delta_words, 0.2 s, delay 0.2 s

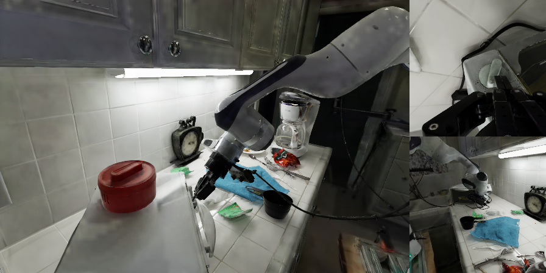R -22 397 493, -53 71 -46, 19 -42 -89, 0. Camera 489, 1 34 94, 100 -4 0

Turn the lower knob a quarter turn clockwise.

R left 2 down 5 away 6 ccw 1 tipright 1
